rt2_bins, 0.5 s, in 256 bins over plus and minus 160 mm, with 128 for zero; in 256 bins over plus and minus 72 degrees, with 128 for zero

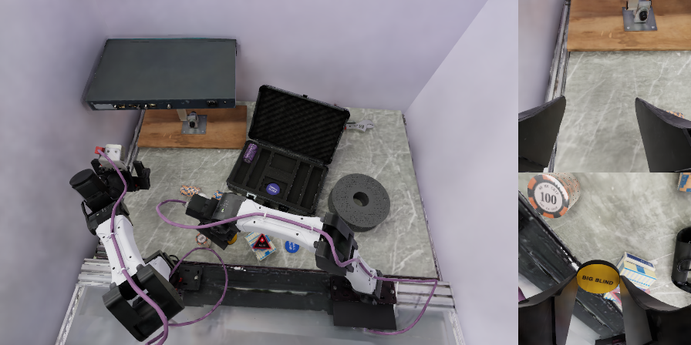R 123 126 108, 10 21 -97, 87 -50 -1, 48. L 287 434 189, 93 2 -36, 3 -100 0, 83. Camera -86 30 956, 46 1 -89, 6 -100 2

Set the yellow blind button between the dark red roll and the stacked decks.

0 126 119 86 124 129 128 155 128 128 128 128 128 128 11
